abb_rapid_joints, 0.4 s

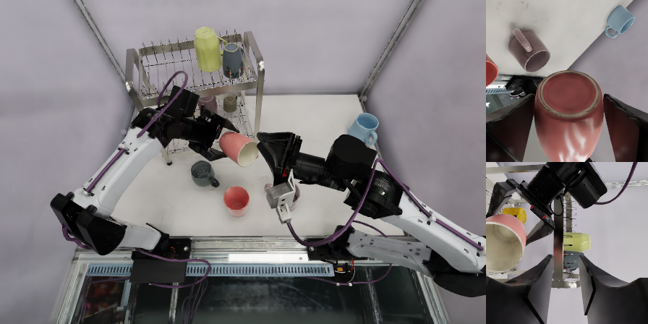R joints 58 51 63 -17 -13 -84, 170 -30 416, 34 94 -6, 13 2 99, 30. L joints -28 82 85 -56 21 -87, 269 57 279, 33 -57 -75, 67 -42 62, 75. Camera -125 2 848, 50 2 -87, 0 -100 -2
T_ROB_R: MoveAbsJ [57.9,50.8,62.9,-16.8,-12.7,-84.4], vmax, fine, tool0;
T_ROB_R: g_MoveTo 29.9;
T_ROB_L: MoveAbsJ [-28.0,81.9,84.6,-56.5,20.9,-86.9], vmax, fine, tool0;
T_ROB_L: g_MoveTo 75.5;

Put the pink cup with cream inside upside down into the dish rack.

T_ROB_R: MoveAbsJ [59.3,59.0,70.7,-41.5,-11.9,-81.4], vmax, fine, tool0;
T_ROB_R: g_MoveTo 38.4;
T_ROB_L: MoveAbsJ [-26.4,70.3,93.0,-55.2,15.0,-59.1], vmax, fine, tool0;
T_ROB_L: g_MoveTo 34.2;
